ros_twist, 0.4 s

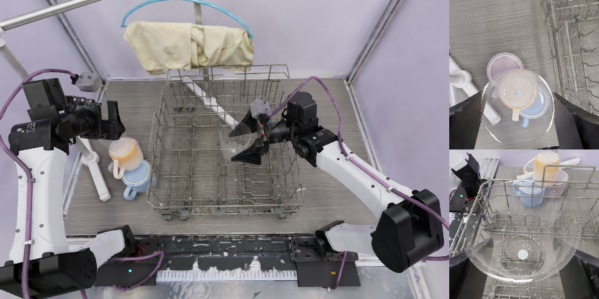R 238 -27 267, -8 99 -12, 100 8 0, 75. L 296 329 288, 74 -12 -66, -15 -99 1, 82. Camera -112 -6 856, 50 1 -87, -1 -100 -1

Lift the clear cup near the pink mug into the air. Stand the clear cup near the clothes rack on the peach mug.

right_twist: {linear: {x: -0.018, y: 0.043, z: 0.002}, angular: {x: -0.03, y: 0.00, z: 0.09}}
right_gripper: {position: 0.035}
left_twist: {linear: {x: 0.000, y: 0.000, z: -0.003}, angular: {x: 0.00, y: 0.01, z: 0.00}}
left_gripper: {position: 0.041}
